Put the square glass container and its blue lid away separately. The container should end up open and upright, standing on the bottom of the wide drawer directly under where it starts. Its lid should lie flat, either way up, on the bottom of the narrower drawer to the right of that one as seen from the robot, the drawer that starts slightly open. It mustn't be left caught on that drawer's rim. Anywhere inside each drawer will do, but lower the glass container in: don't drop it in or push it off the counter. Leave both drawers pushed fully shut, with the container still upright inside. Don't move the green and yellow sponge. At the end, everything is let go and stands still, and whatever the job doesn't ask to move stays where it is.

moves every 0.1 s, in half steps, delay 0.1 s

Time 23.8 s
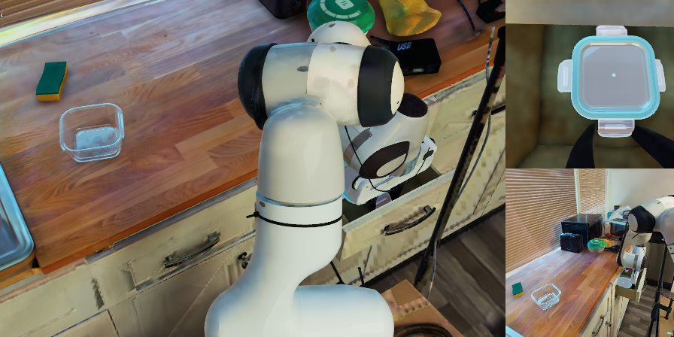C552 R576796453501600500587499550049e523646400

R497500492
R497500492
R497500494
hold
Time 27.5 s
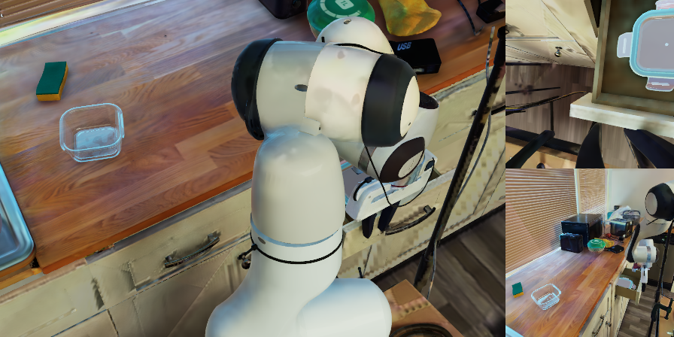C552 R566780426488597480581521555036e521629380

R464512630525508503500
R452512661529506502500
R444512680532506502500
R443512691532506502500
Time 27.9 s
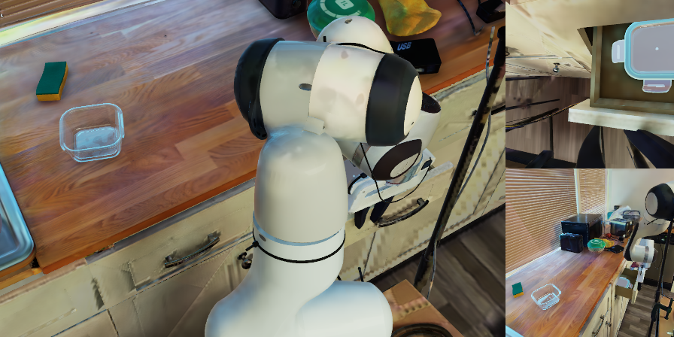C552 R561781434483598490584520551035e522630381

R444512693532506502500
R446512694533506504500
R448512694535508504500
R457508669529508502500
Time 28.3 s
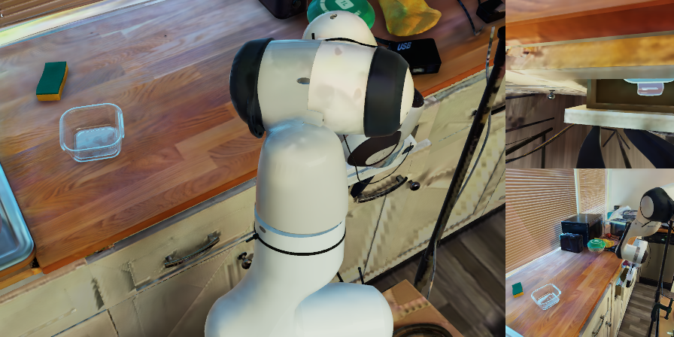C552 R553782452479598503585517550035e521633386

R468506643522508501500
R477506618516506500500
R483504605512506500500
R484504599512506498500
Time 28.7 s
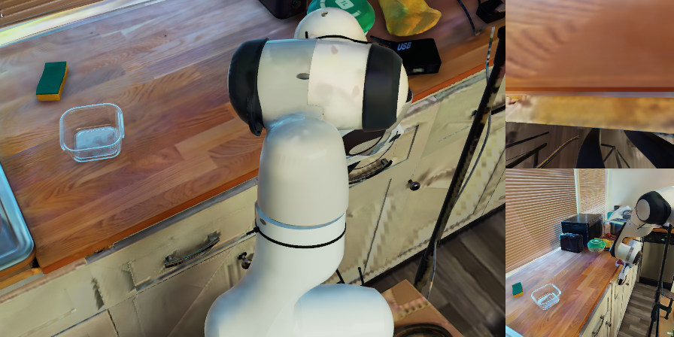C552 R548782463477597511585515550036e521636389

R482502601512506498500
R475502608512506500500
R468500615514506500500
R463500624514506502500
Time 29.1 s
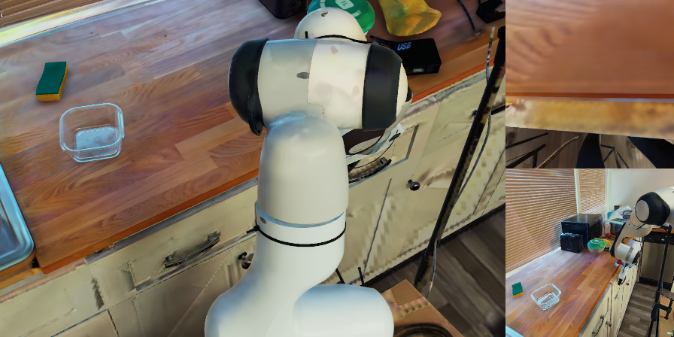C552 R548783464477597511585514550036e521636390

R458500630516506502500
R453498637516506502500
R450498643517506504500
R500500500500500500500
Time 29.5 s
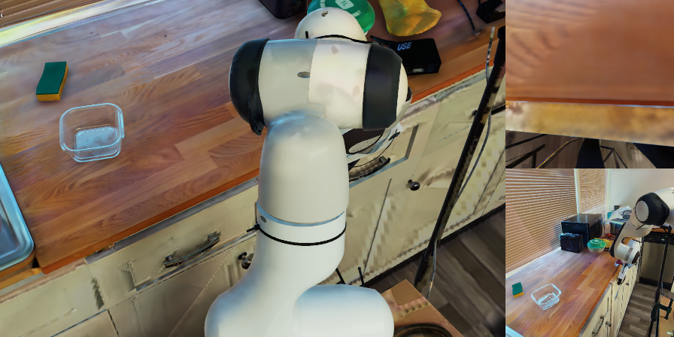C552 R548783465477597511585514551036e521637391

hold
R505500491
R505500491
R504500514502502498500
R503500540504506498500
R498500549506506497500
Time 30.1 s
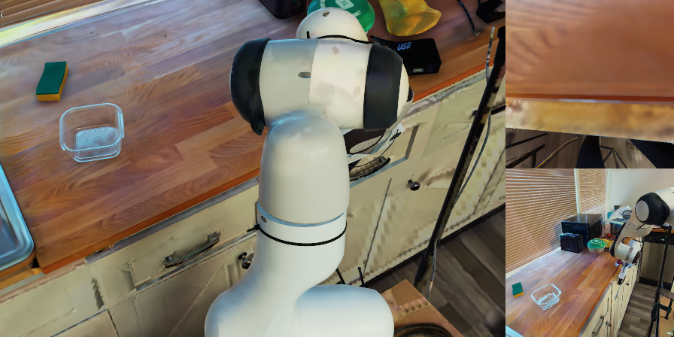C552 R548783465477597512585514551036e521637390

R494502551506506499500
R489502560506506499500
R484502566508506499500
R479502575508506499500
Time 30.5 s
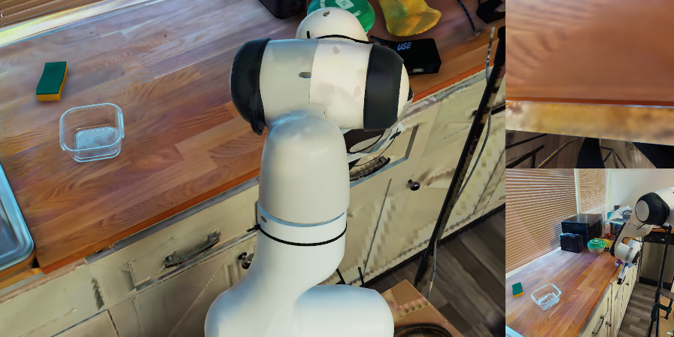C552 R548783465477597512585514551036e521637390

R476502584508506501500
R471502590510506501500
R466502599510506501500
R463502607512506502500
R458502614512506502500
R453502623512506502500
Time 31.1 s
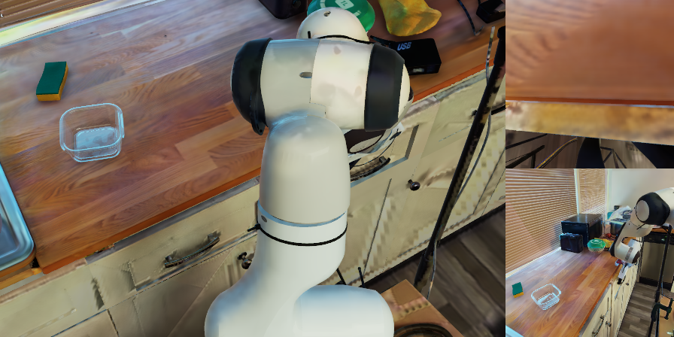C552 R549783465477596512585514551036e521637390

R448502630514508502500
R445502636515508504500
R441502640515508504500
R500500500500500500500
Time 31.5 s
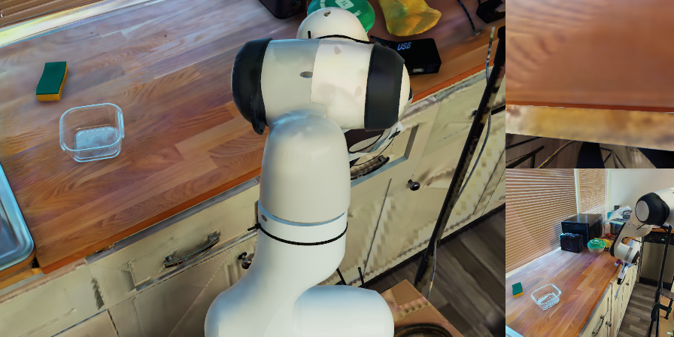C552 R548783466476596512585514552036e522637391

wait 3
R505500489
R510500481
R487480441496512502500
R464460406491524507500
R423454387488536520500
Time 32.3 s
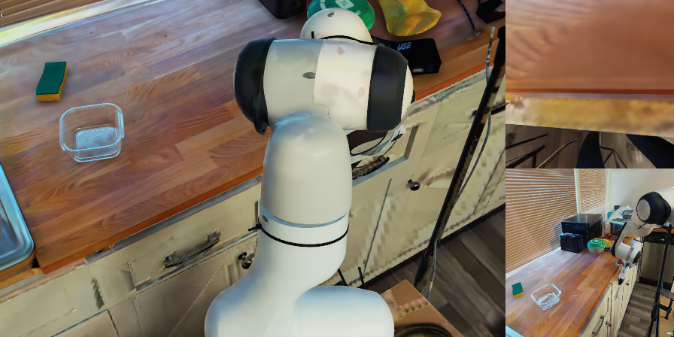C552 R548783463476596512585516550036e522635388

R392454383487544528500
R365468390487548538500
R352482398487548544500
R349492404486548546500
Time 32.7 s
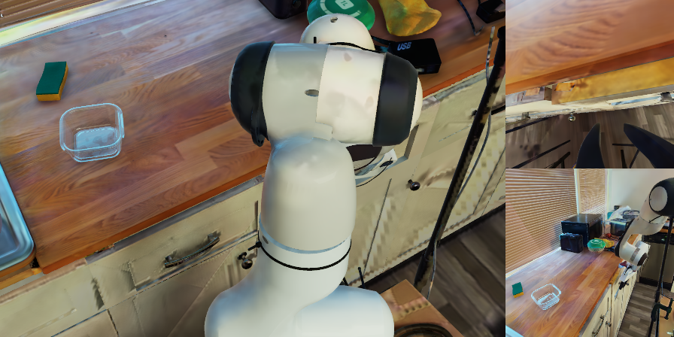C552 R534778447464592513589530533036e521628377

R354500410484548546500
R359504417483550544500
R361506425483550542500
R370510432481552539500
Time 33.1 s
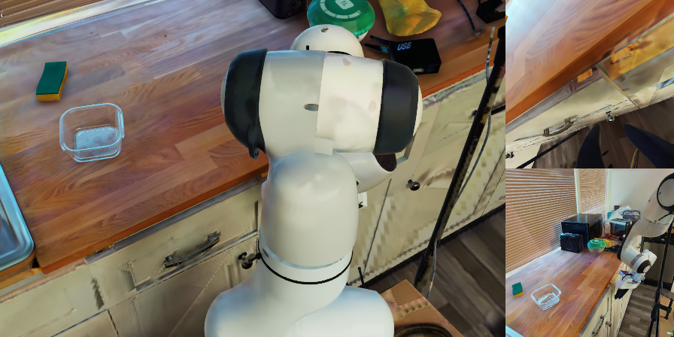C552 R512778434446582518584553509036e519625372

R375514439480552535500
R382518444478554533500
R384522446478554533500
R385526448476554533500
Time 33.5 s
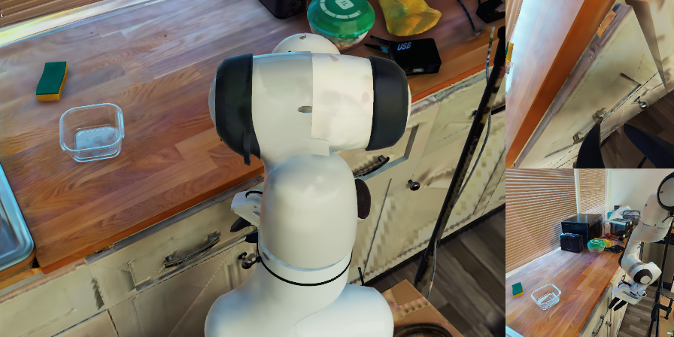C552 R493780424437573527571568482036e516625371

R384534446474554534500
R421532462479538525500
R455528475484522514500
R483522492489512507500
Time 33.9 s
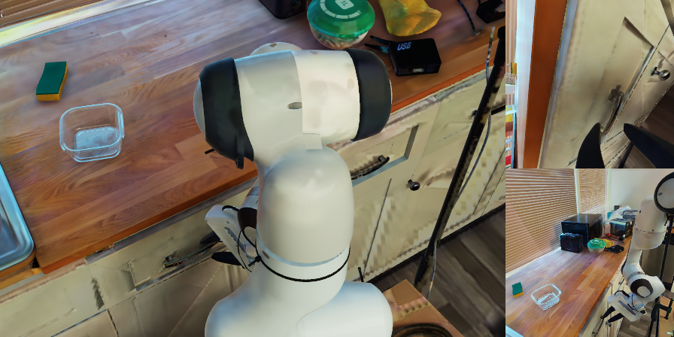C552 R478782417434566536554575462036e512626373

R494514503491508505500
R495512505493506505500
R495510505493506505500
R495512505494506503500
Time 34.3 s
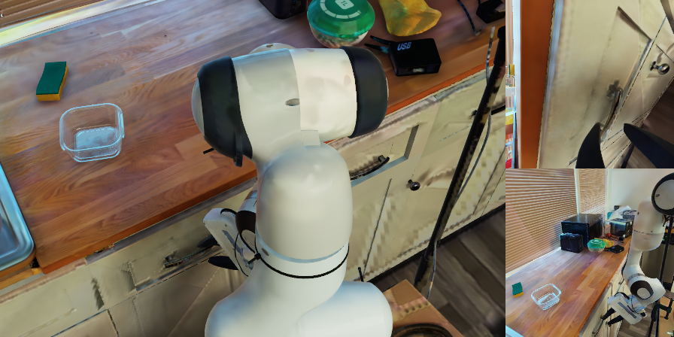C552 R477783416434565537552575460036e512626375

R497512504494504501500
R497510504
R497506504
hold
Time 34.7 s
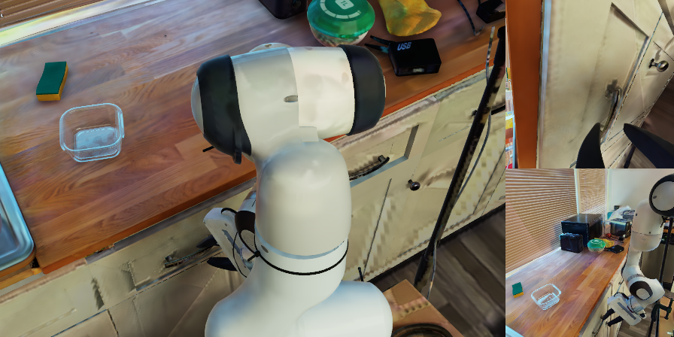C552 R477784416434565536550575456036e511627376

hold
R504498499
R506498499
R506498499
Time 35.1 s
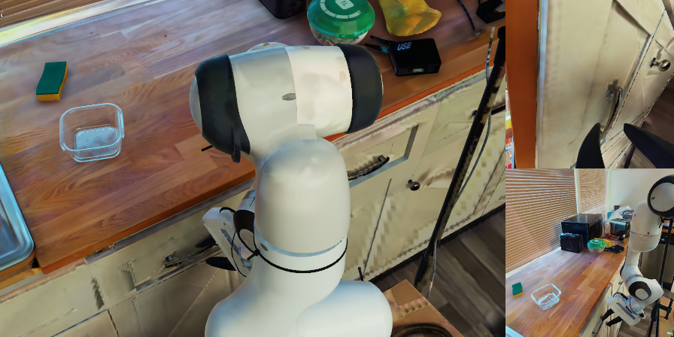C552 R476785417434565536550575456036e511628377

R504498498
R502496498
R500496498
R500496498
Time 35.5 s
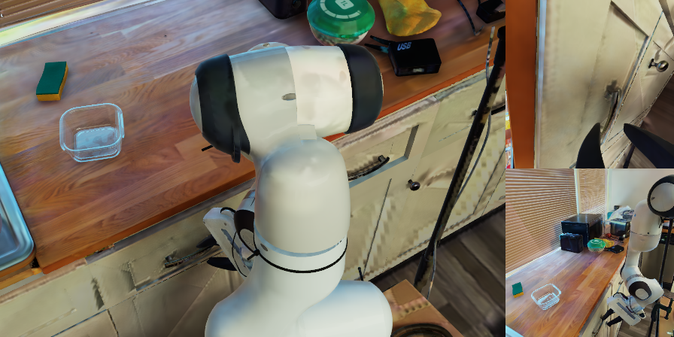C552 R477785417434566536550574456036e511628377

R500496500
R500496500
R500496500
R500496500
R500496500
R500496500
R490506503502500500495
R481518508504498501495
R473528509
R467536512
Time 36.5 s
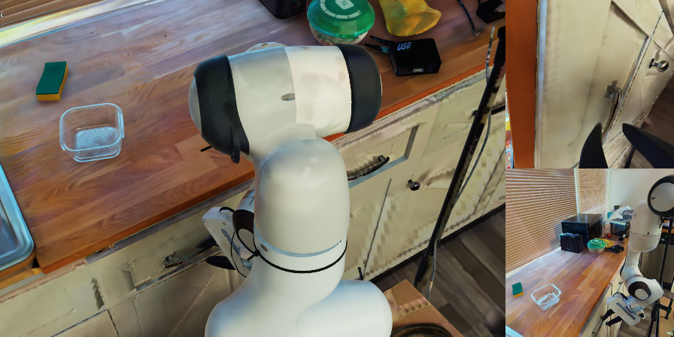C552 R476785417434566537550575456031e510628378

R469542512
R471544510
R477544507
R479540507
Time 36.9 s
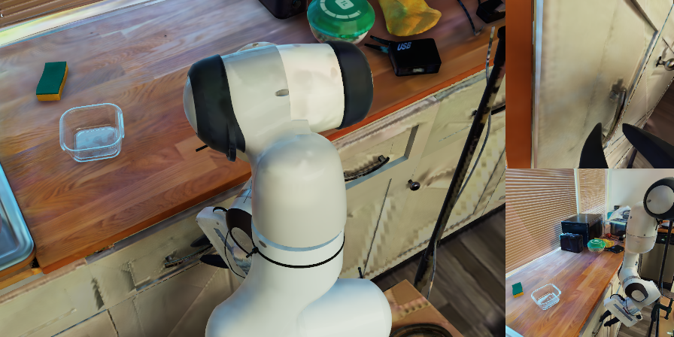C552 R473787419434566537550575456031e509629380

R483538506
R483534506
R484530504
R486526502
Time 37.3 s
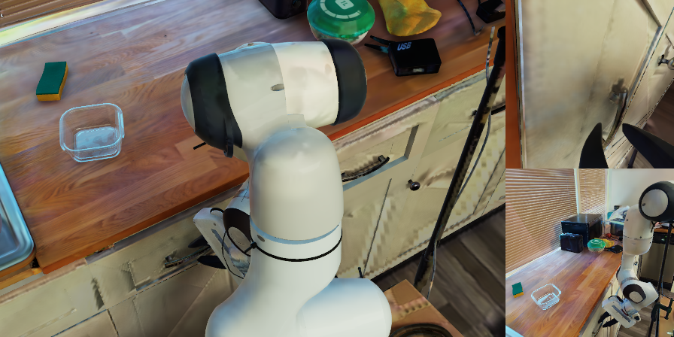C552 R472789420434566537550575456031e508631383

R488524502
R490522501
R490520501
R490520501
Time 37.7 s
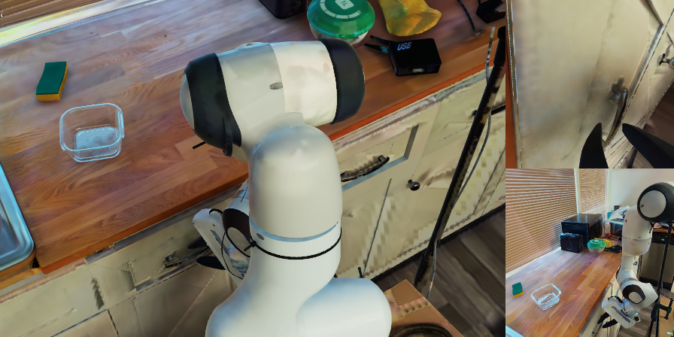C552 R471790420434566537551575457031e507632384

R494516503
R497510504
R501502506
R503496508
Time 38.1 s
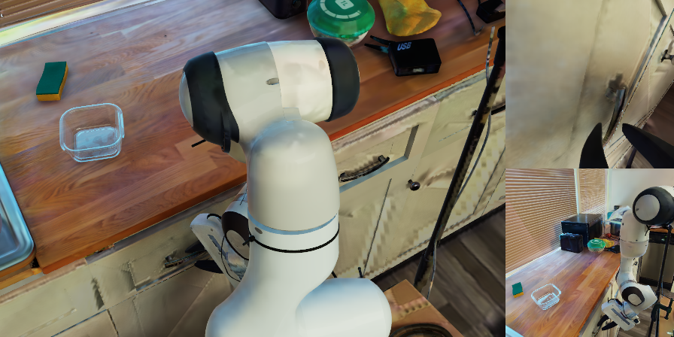C552 R470793419433565536551575458031e507634387

R501498510500502500492
R500498512500502500492
R503496510500502498491
R505498507499502496494
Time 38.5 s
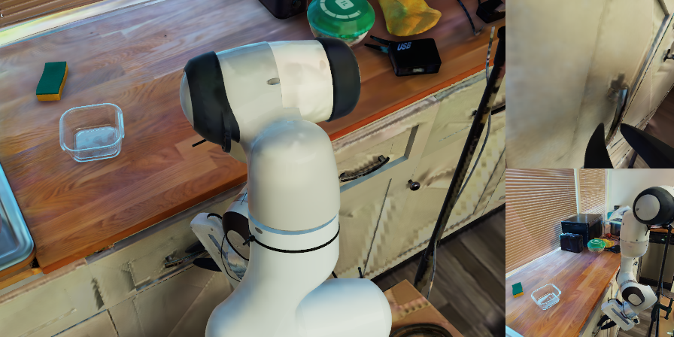C552 R469792419433564537550576458024e507634387

R505498507498502496490
R507500507498502496492
R507504505498502496482
R507504505498502496482
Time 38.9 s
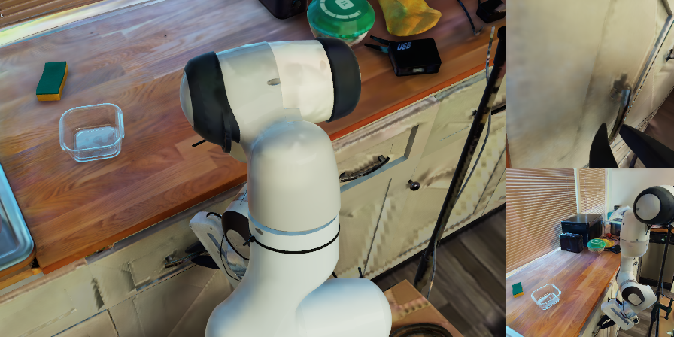C552 R469791420432564537549576459018e507634387

R510506501498502496482
R514510496
R528510470
R541512444
R556514420
R571516394497500494490
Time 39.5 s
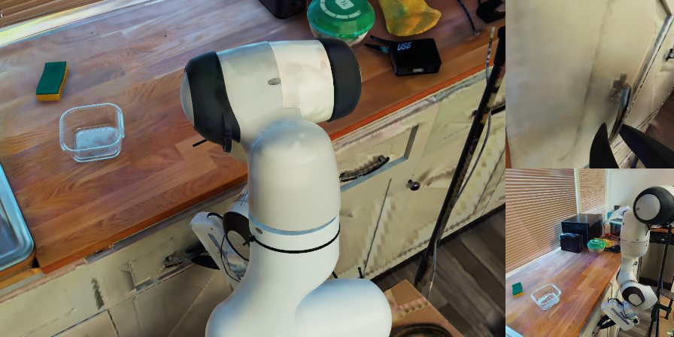C552 R469791420432562539547578458017e507634387

R586518368495498491490
R598520349493496489490
R589520362492494487490
R576520386490494485490
